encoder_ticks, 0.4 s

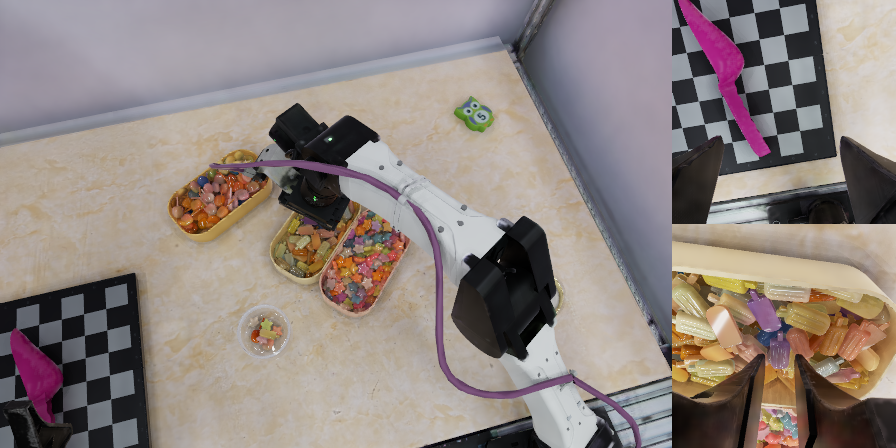R joints 29 139 128 -65 -4 -22, 435 -64 46, 15 17 -97, 78 -63 1, 21. L joints 25 51 59 -64 21 27, 200 349 197, 62 -11 -78, -16 -99 1, 85. Camera 152 0 740, 36 -10 -93, -24 -97 1
2379,3631,3499,1305,2007,1800,21,2331,2631,2717,1326,2286,2359,85

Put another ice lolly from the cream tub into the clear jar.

2379,3631,3475,1330,2008,1803,21,2331,2631,2717,1326,2286,2359,86
